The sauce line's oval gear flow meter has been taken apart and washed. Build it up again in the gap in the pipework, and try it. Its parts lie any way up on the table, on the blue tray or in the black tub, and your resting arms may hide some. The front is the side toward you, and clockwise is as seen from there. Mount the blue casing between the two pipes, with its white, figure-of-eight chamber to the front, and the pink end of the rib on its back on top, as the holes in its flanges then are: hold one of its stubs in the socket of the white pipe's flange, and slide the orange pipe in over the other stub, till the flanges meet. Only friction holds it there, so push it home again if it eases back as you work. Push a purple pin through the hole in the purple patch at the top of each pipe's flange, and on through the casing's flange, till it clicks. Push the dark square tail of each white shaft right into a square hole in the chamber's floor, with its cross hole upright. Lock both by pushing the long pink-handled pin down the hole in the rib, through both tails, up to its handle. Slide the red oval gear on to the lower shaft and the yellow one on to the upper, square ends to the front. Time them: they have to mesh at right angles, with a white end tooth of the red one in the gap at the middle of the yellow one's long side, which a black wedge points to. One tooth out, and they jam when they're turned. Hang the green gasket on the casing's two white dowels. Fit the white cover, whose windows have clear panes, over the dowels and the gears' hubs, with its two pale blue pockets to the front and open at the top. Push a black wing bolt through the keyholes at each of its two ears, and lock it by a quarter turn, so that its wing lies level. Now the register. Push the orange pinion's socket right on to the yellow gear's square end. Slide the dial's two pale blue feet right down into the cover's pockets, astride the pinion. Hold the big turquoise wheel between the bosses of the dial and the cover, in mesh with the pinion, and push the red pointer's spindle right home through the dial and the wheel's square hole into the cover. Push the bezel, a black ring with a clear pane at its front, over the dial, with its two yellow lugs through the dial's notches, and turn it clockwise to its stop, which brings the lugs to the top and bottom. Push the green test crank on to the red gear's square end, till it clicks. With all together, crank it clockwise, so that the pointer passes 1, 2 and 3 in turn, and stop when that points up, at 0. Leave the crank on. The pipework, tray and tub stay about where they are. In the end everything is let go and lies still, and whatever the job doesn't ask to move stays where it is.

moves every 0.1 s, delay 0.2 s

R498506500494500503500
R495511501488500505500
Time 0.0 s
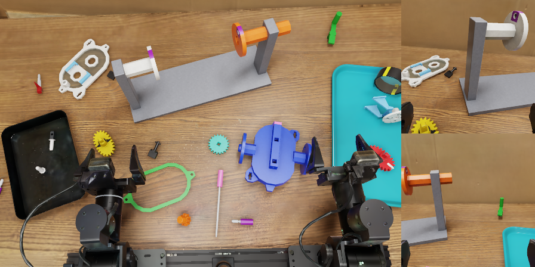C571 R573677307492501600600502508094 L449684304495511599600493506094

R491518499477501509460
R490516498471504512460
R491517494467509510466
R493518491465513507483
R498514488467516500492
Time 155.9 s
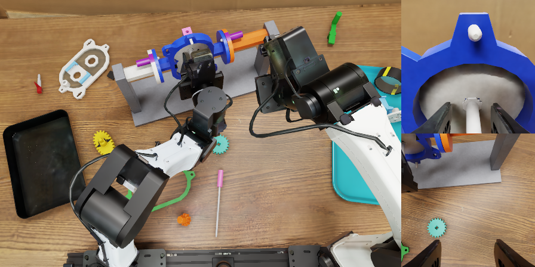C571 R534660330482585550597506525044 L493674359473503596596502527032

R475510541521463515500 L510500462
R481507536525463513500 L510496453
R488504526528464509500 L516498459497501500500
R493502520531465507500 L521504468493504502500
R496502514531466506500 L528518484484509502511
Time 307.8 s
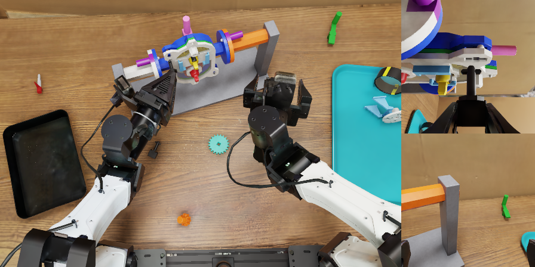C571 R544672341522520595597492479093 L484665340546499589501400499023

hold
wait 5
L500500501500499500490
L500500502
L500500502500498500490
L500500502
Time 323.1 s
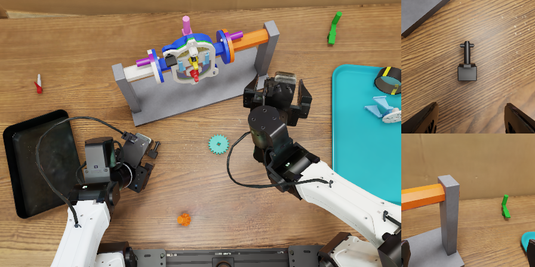C571 R544672341522520595597492479093 L461714304527583549589499454053

L501520512498496503500
L500518510498496502500
L499516508498496501500
L499514506499496501500
L499510505500497501500
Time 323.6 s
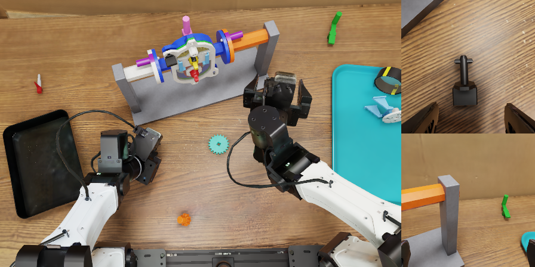C571 R544672341522520595597492479093 L464722309526584547588500452053

L499509504499497501500
L498509501499497501500
L498508503500497501500
L498508504500497501500
L498510501499497501500
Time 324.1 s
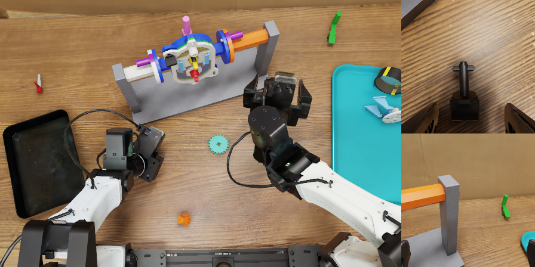C571 R544672341522520595597492479093 L465725311526584547588500453053

L497507500499497501500
L497504500499497501500
L497503499499497501500
L497502499
L496502500
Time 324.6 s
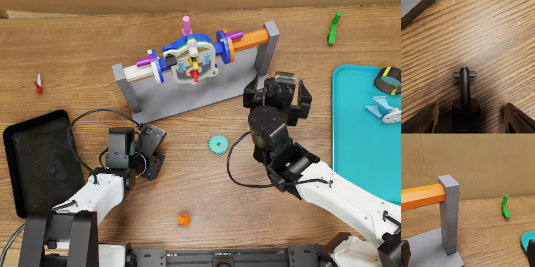C571 R544672341522520595597492479093 L466727312526584547588500453053

L496502500
L497502500
L498501500
hold
hold
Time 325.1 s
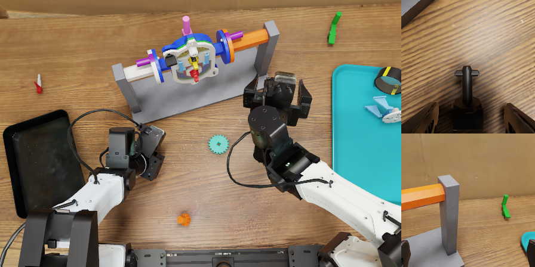C571 R544672341522520595597492479093 L465728312524585547589500455053

hold
hold
hold
R494502499499496502500 L500501499500500500460
R488504498497491504500 L500501499500500500460
R474510493494480509460 L500501499500500500479
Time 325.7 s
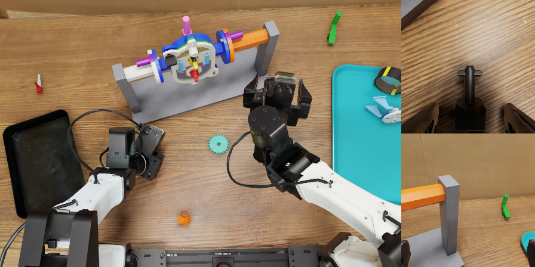C571 R544672341522520595597492479093 L465728312523585547589500455043

R463514488491471513460 L500501499500500500489
R455518479487465517466 L499497499500500500490
R449521473485461519484 L498494498500500500490
R447519464483460521492 L498483497
R447519456481459521500 L498472498
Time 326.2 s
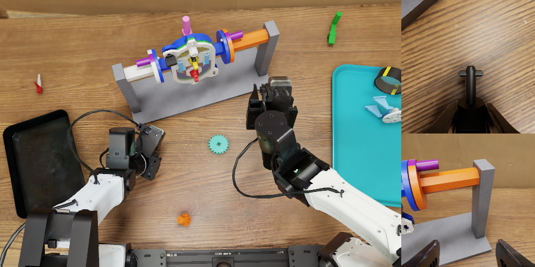C571 R535676337494531595600503506043 L465728312523585548589500455023

R450516449480460521500 L508462511509506497490
R453513444479461521500 L518453527518512494490
R463510450482468518500 L534452535525521491490
R471507458485474514500 L546454538530529489490
R482505472489483509500 L554455533533534489490
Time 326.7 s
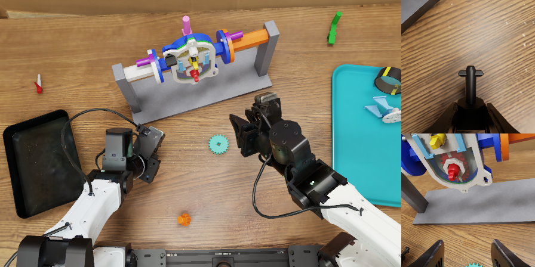C571 R519682321446543572584532544039 L467721311527583549588500452023

R489504483493490505500 L556460522531536490490
R494504490496494503500 L556463509530537491490
R497504493497497502500 L554466499529538493490
R499504494498497501500 L550469489529537494490
R499504495 L547472483529536495490
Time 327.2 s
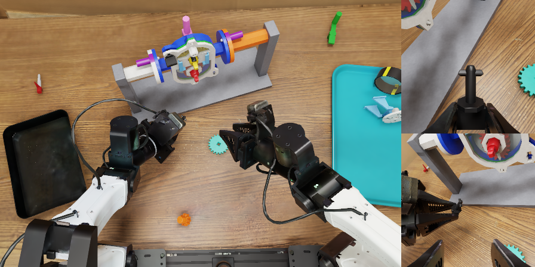C571 R513682314431543558572544553039 L483706325555553565568517429023

R499502497 L537479480523530497490
R500501498 L529485481517524498490
L518491485511516499490
L511495490506510500490
L506498492503507500490
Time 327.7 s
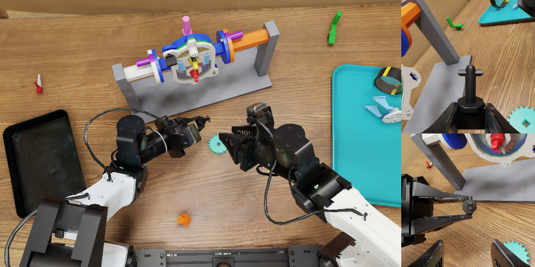C571 R513683312429544556571545554039 L499694323581527553540542418023

L504498495503505500490
L503498495502504500490
L503498496502504500490
L502498497502503500490
L502499498
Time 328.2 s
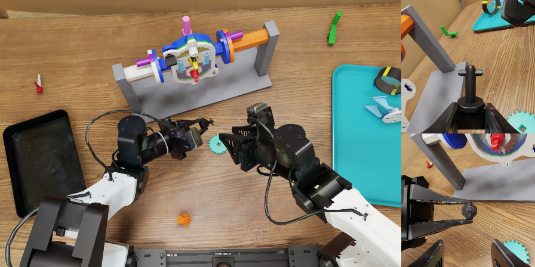C571 R513683312429544555571546554039 L501694321583525550536544418023

hold
hold
hold
hold
R496502503
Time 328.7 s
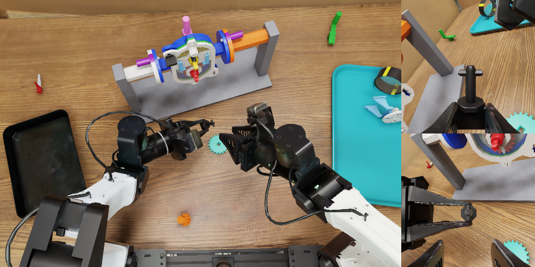C571 R513683312429544555571546554039 L501693320584524548534546418023

R491503506
R485508511
R483512514
R481508514
R482502514
R483495514
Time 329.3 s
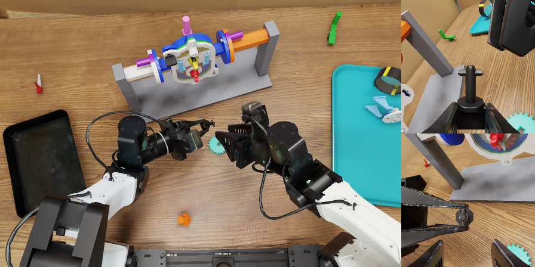C571 R511687314429544555570546554039 L501693320584524548533546418023

R484495512
R485495511
R486495511
R488494510
R487494509
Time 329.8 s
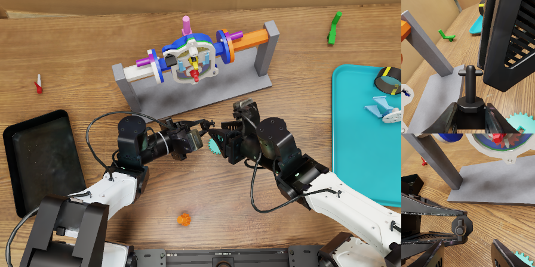C571 R507690317429545554571545554039 L501693320584524548533546418023

R486495509
R487494508
R490493507
R491492506
R491492506
